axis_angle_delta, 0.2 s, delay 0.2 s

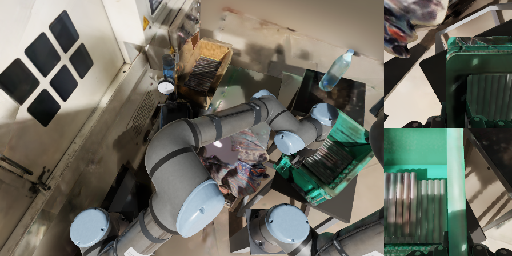R 344 -772 105, 26 20 -94, 61 -79 -1, 21. L 234 -440 108, -13 -9 -99, 60 -80 -1, 21. Camera -106 -22 996, 50 1 -86, -1 -100 -2

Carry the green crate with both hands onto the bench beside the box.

right position: 0.0 0.0 1.1; rotation: 0.01 -0.40 -0.92 0.1; gripper: 0.0
left position: 0.0 0.0 1.1; rotation: -0.96 -0.29 0.01 0.2; gripper: 0.0
